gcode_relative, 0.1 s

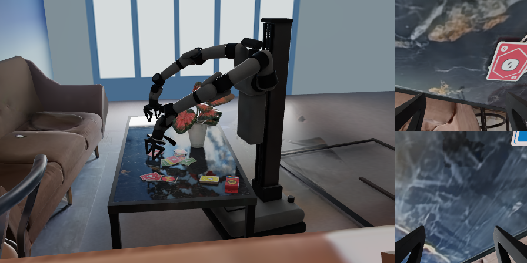R 430 -436 113, 3 -9 -100, 85 53 -2, 66. L 562 45 86, 38 5 -93, -15 99 -1, 75. Camera 924 1693 820, -33 -88 -34, -94 35 0

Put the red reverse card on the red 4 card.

T1 G91 G1 X0.0 Y0.0 Z0.0 A0.0 B0.0 C0.0 S68.0
T2 G91 G1 X2.3 Y9.2 Z-0.3 A0.2 B-0.1 C0.2 S76.1
